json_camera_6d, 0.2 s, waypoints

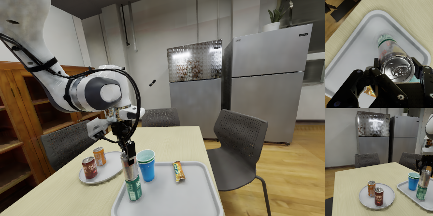R -134 199 473, 9 97 24, -58 -14 80, 59. Camera 482, -10 -97 -24
{"arm": {"position": [-0.134, 0.199, 0.473], "rotation": [-0.810, 0.215, -0.546, -0.579, -0.143, 0.802], "gripper": 0.059}}

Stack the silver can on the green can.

{"arm": {"position": [-0.135, 0.196, 0.472], "rotation": [-0.810, 0.215, -0.545, -0.578, -0.143, 0.803], "gripper": 0.019}}
